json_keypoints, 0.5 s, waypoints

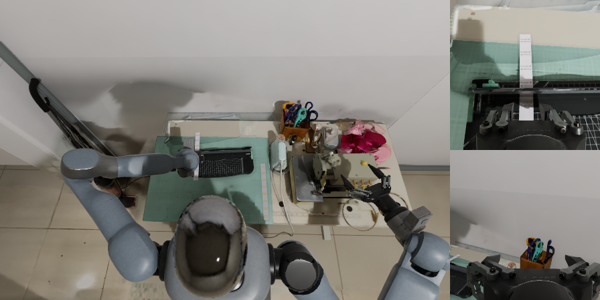R 300 -450 367, 89 36 -28, 37 -93 2, 103. L 491 146 27, 45 2 -89, 4 -100 0, 43. Camera -27 -36 1157, 45 3 -89, 3 -100 -2
{"right": {"points": [192.5, -492.8, 400.5, 276.6, -393.0, 366.2, 322.7, -507.2, 368.5]}, "left": {"points": [435.9, 144.4, 133.8, 491.8, 115.0, 27.0, 489.3, 177.7, 26.9]}}

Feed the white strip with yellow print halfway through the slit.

{"right": {"points": [288.3, -390.9, 407.5, 379.3, -322.8, 357.6, 401.9, -382.2, 358.2]}, "left": {"points": [390.5, 221.6, 209.0, 445.6, 191.0, 102.1, 444.4, 254.1, 102.1]}}
